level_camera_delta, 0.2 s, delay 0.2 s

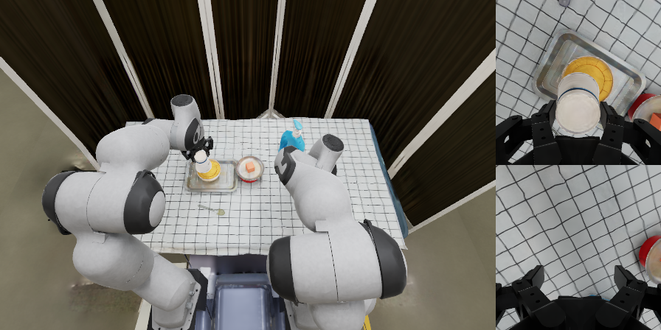R 205 951 484, -14 99 8, -88 -16 45, 85. L -207 930 608, 2 100 -1, 88 -1 47, 52. Camera 1114, 0 85 52, 100 0 0

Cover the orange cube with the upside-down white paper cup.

R500500500500500500501 L560487504501499502460
